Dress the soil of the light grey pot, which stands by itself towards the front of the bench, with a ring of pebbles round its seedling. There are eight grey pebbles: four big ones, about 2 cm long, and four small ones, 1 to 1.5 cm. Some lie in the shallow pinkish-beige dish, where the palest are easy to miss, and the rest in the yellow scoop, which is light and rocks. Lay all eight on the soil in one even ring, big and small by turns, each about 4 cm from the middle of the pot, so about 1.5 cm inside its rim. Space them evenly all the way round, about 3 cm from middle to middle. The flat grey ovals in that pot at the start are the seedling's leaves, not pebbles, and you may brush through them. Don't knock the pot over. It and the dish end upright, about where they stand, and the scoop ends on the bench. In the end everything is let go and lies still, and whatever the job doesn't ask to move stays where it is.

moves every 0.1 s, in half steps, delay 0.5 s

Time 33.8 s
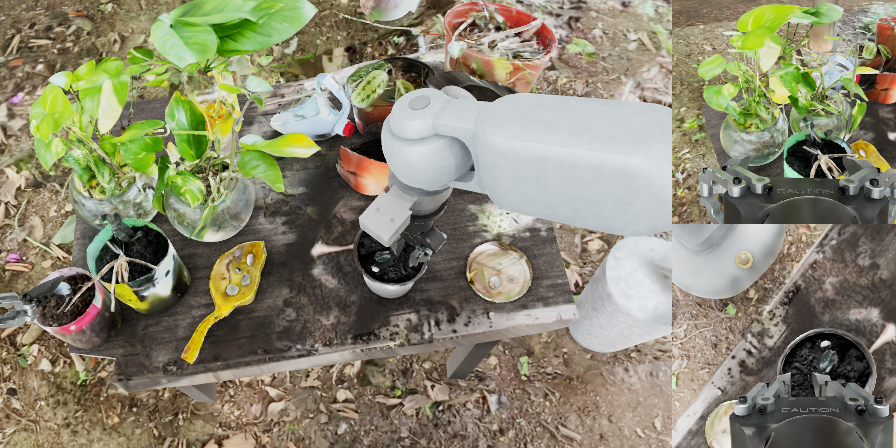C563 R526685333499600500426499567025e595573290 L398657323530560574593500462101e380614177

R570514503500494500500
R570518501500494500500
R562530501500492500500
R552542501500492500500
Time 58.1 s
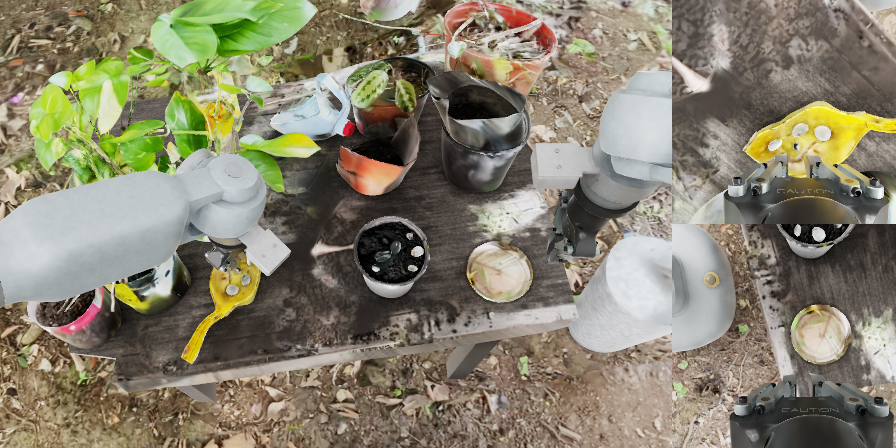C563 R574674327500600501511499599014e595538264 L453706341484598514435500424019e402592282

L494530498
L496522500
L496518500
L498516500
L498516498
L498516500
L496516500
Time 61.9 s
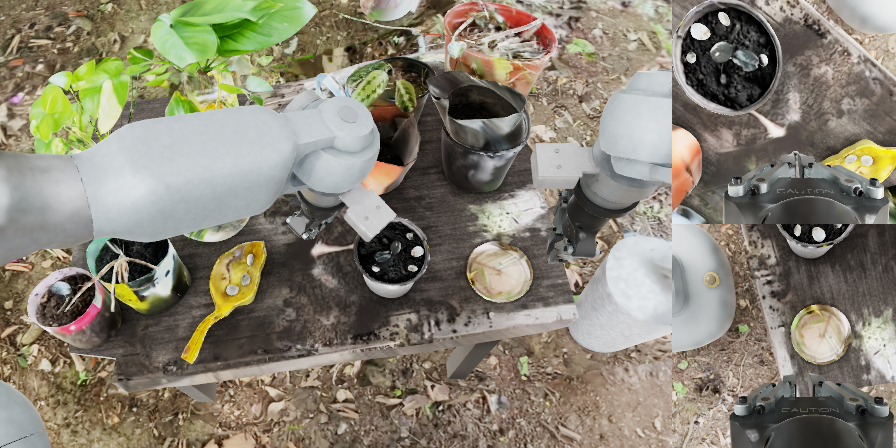C563 R574674327500600501511499599014e595538264 L488685344485598514430499429006e427577293

L540508506e538502508
L534506506e534500506
L526506507
L516504505
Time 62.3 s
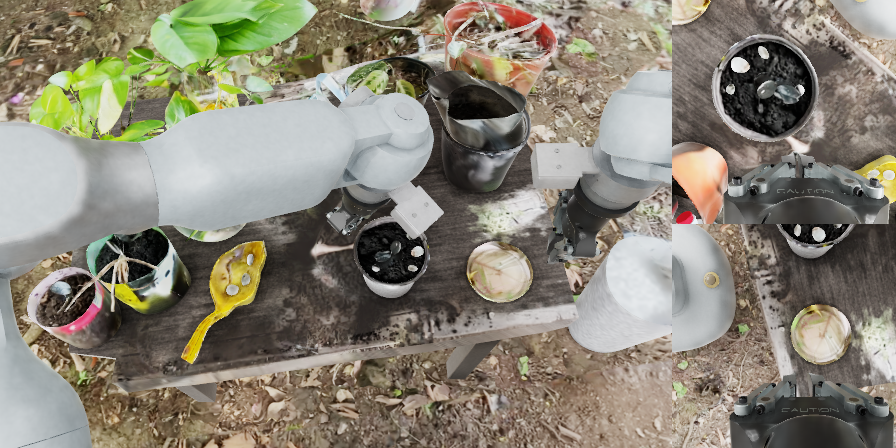C563 R574674327500600501511499599014e595538264 L502686345485598515429499430006e438578297

L508508500
L504512500
L502514500
L500514502
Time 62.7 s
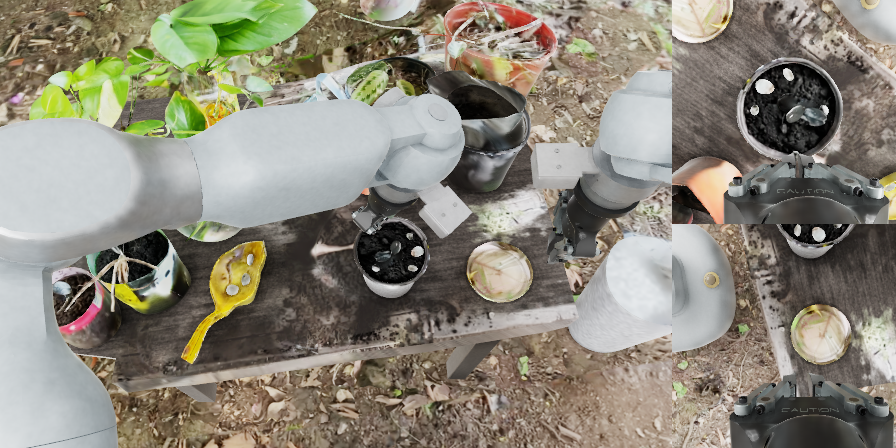C563 R574674327500600501511499599014e595538264 L510687346485598515428500430006e446580299

L500514504
L502512502
L502506502
hold
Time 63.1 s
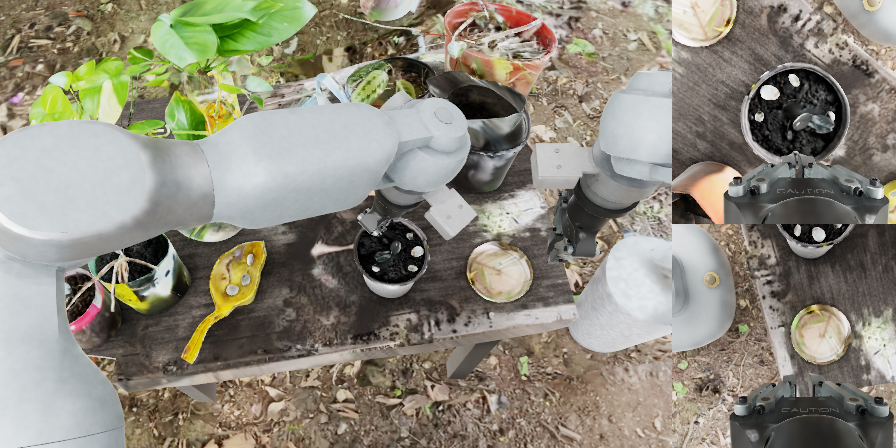C563 R574674327500600501511499599014e595538264 L511689346486598514428500430006e448581299

hold
hold
L500500502500502500520
L500500502500502500520
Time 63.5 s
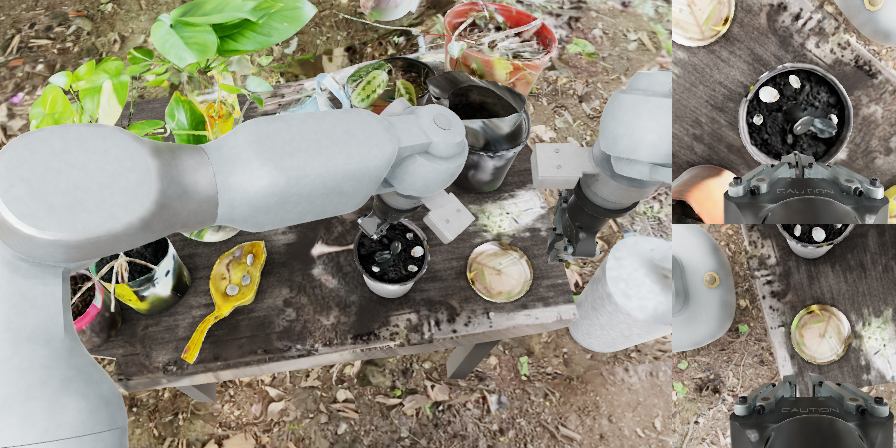C563 R574674327500600501511499599014e595538264 L511692346486598514428500430006e448582300

L500500500500500500515
L500498500500500500505
hold
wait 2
L500484498
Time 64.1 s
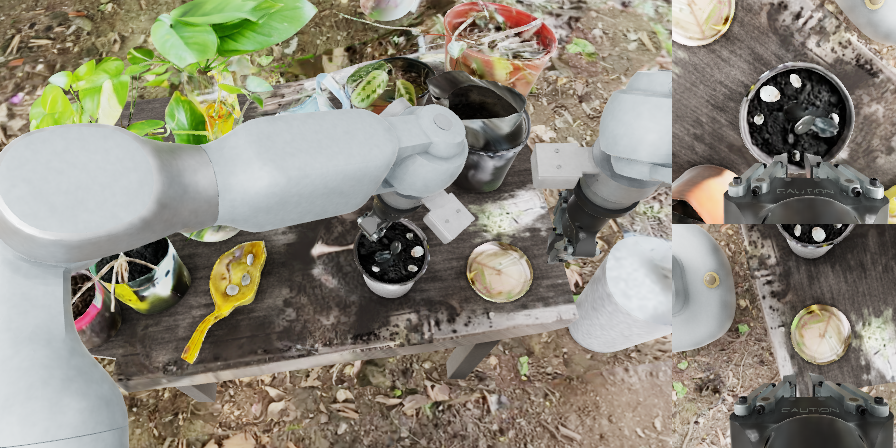C563 R574674327500600501511499599014e595538264 L511692347486598515428500431022e448582300

L500468498
L474468493500510500500
L447476487502520500500
L435482485502520500500
L435492479500520502500
L433498479502520502500
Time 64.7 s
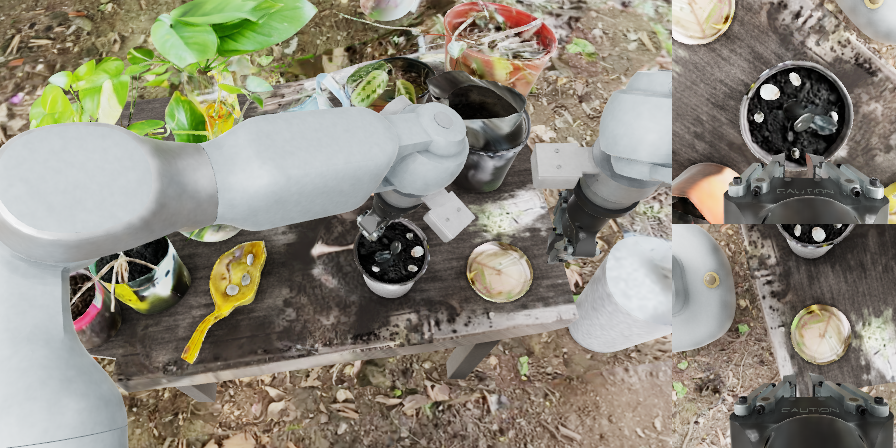C563 R574674327500600501511499599014e595538264 L511690347485598515428500431024e447581299

L431502479502520502500
L455502484500514500500
L455502484500512500500
L441502483500518500500
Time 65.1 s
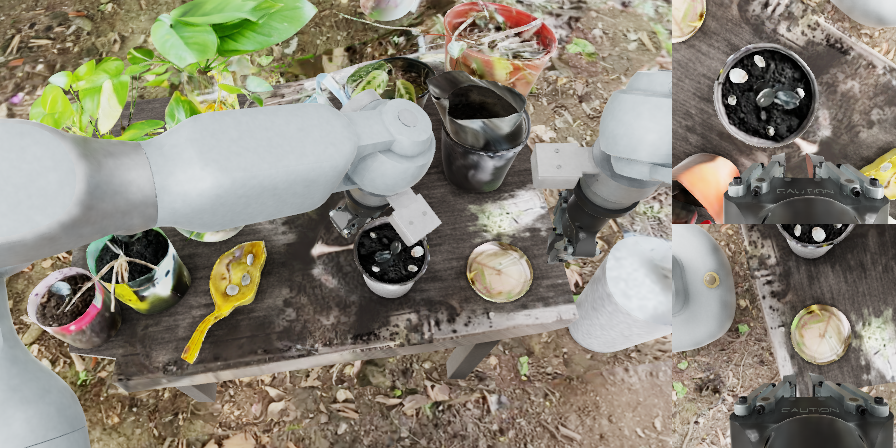C563 R574674327500600501511499599014e595538264 L501685345487598518420501440024e436576296

L429504480500520502500
L457502486500512502500
L459506484500512500500
L443512485502518500500
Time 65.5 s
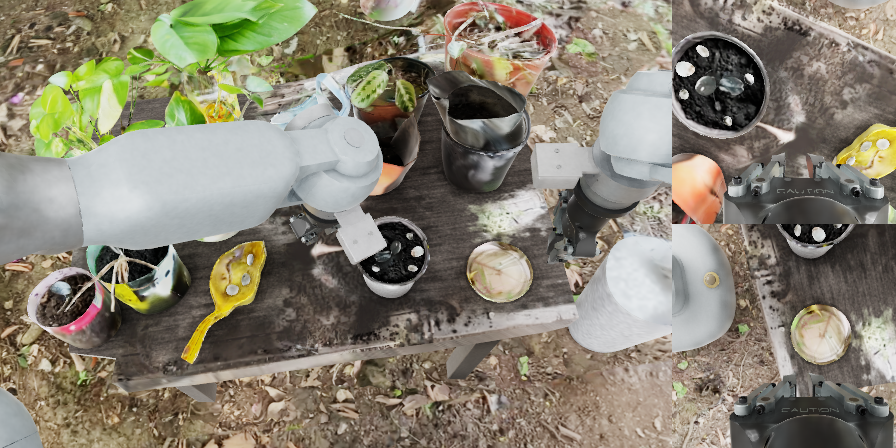C563 R574674327500600501511499599014e595538264 L489685343489597521413501450024e424573290

L427518480502518500500
L459512484500512500500
L465522484500512500500
L457536488502520500500
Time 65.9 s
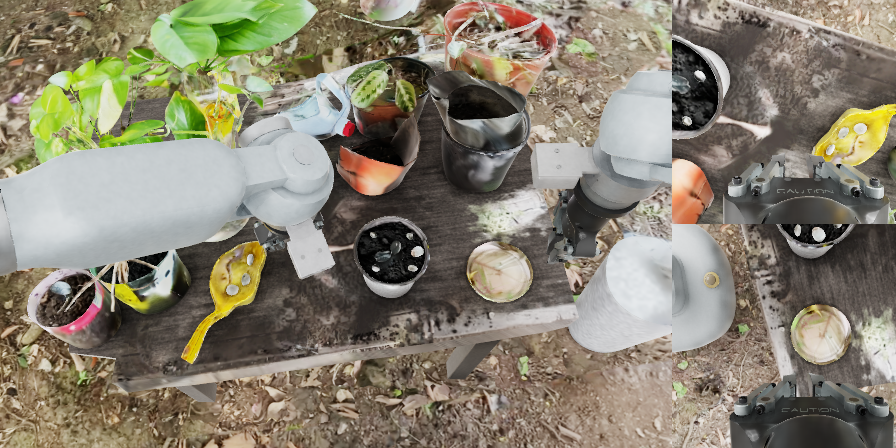C563 R574674327500600501511499599014e595538264 L478685340491597523408500461024e414572284

L445544481500518502500
L467530484498510502500
L485530489498508500500
L492534496500512500500
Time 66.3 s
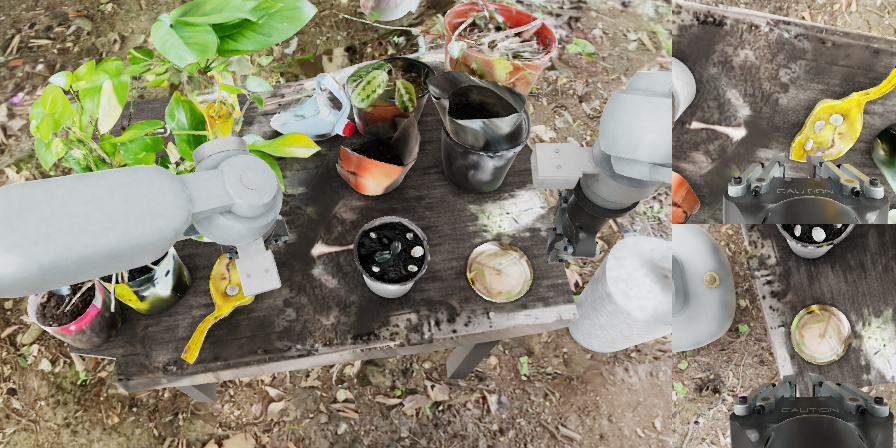C563 R574674327500600501511499599014e595538264 L467688338493597525404501472024e404573277

L488536493500510500500
L492528496500506500500
L492522496500504500500
L494518498500504500500
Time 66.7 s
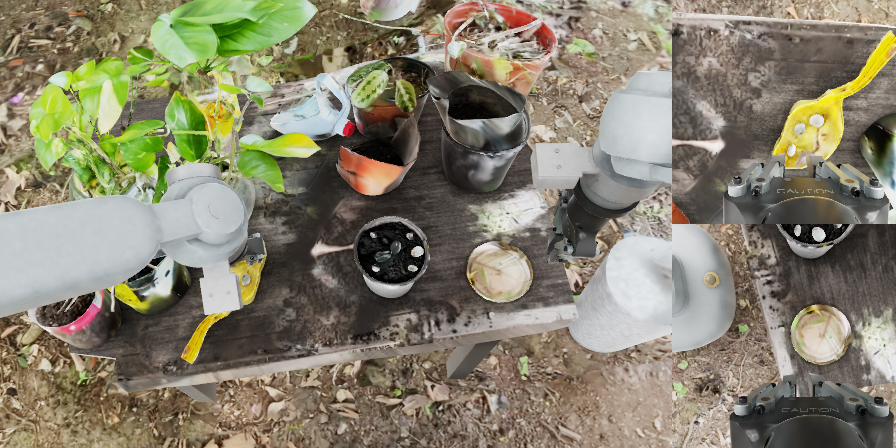C563 R574674327500600501511499599014e595538264 L459695336495596526402500482024e399576273

L494516498500504500500
L494514500
L494514500500504500500
L494516500
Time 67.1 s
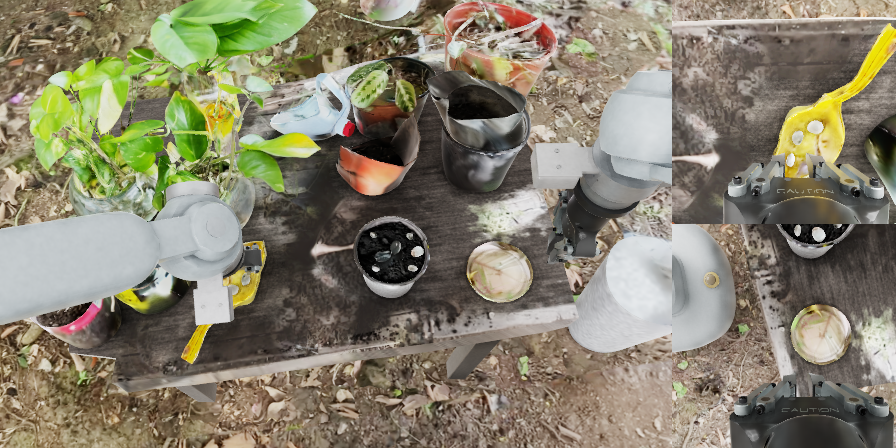C563 R574674327500600501511499599014e595538264 L457701336497596527401500489024e398578274

L494510498
L496504500
hold
hold
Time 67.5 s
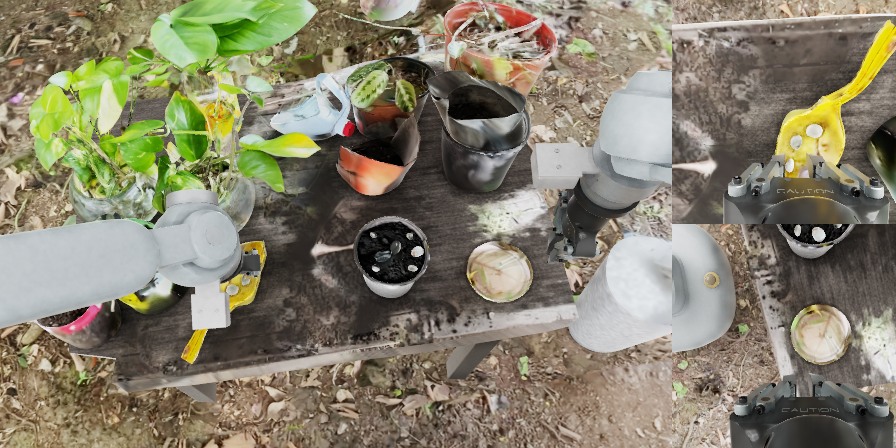C563 R574674327500600501511499599014e595538264 L457704335498596527400500492024e397579274

hold
hold
L498514504
L500526506
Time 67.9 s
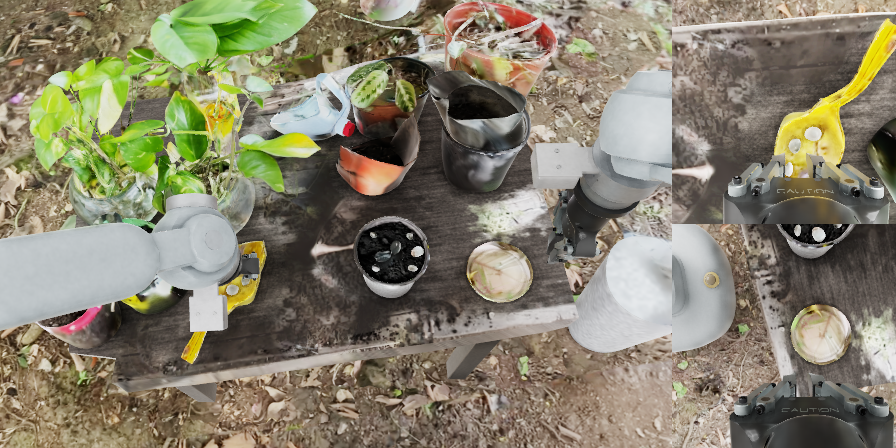C563 R574674327500600501511499599014e595538264 L456706335498596527400500493024e397580274

L500528506
L500522506
L498516504
L500514504
L502514504
L500514504
L500514504
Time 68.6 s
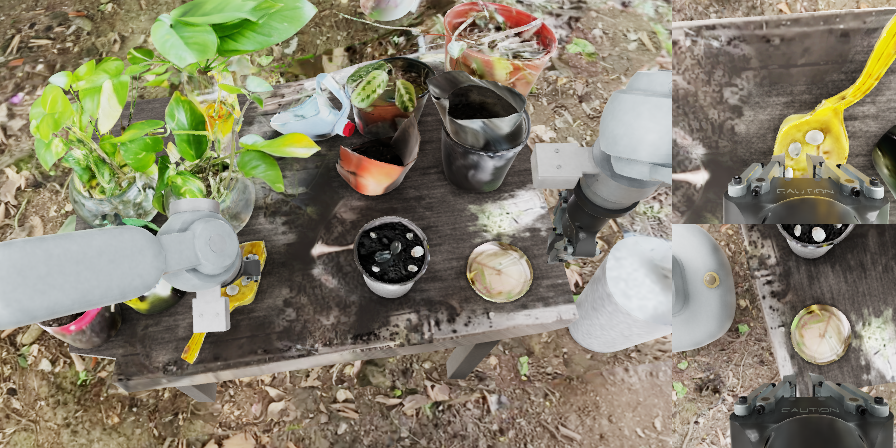C563 R574674327500600501511499599014e595538264 L456710336498596527400500493024e398583276

L500508504
hold
hold
hold
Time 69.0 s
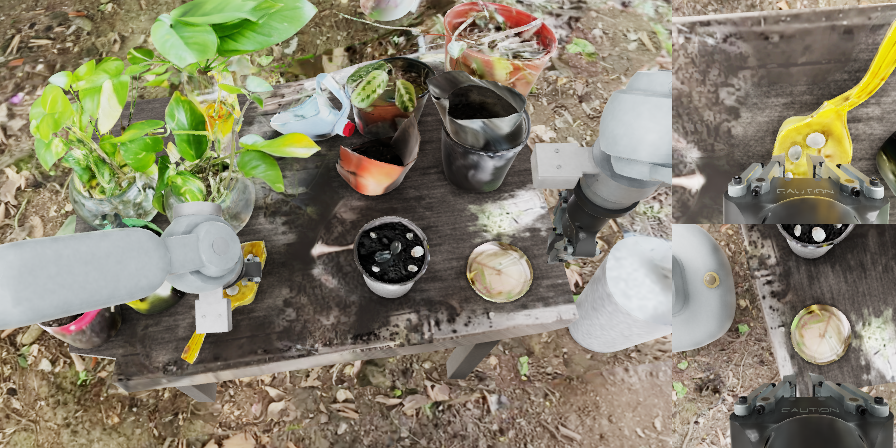C563 R574674327500600501511499599014e595538264 L456714337498596527400500493024e399584277

hold
L500500500500502500475
L500500500500502500475
L500500498500500500486
